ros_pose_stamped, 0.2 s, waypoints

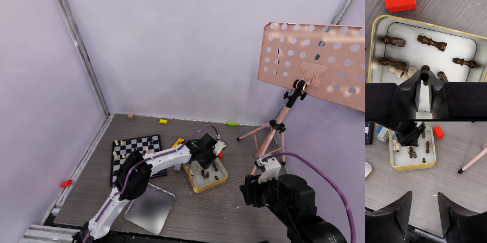R 183 -239 266, 80 29 -52, 34 -94 0, 45. L 377 -128 63, 37 -48 -79, -78 -63 2, 12. Camera -89 -22 828, 71 5 -71, 9 -100 3
right_pose: {position: {x: 0.1830, y: -0.2390, z: 0.2665}, orientation: {x: -0.859, y: -0.152, z: -0.481, w: 0.086}}
right_gripper: {position: 0.0447}
left_pose: {position: {x: 0.3772, y: -0.1283, z: 0.0630}, orientation: {x: 0.856, y: -0.404, z: 0.286, w: 0.146}}
left_gripper: {position: 0.0123}

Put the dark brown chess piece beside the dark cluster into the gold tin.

right_pose: {position: {x: 0.1828, y: -0.2392, z: 0.2663}, orientation: {x: -0.859, y: -0.152, z: -0.481, w: 0.086}}
right_gripper: {position: 0.0452}
left_pose: {position: {x: 0.3815, y: -0.1308, z: 0.0547}, orientation: {x: 0.859, y: -0.390, z: 0.300, w: 0.139}}
left_gripper: {position: 0.0000}
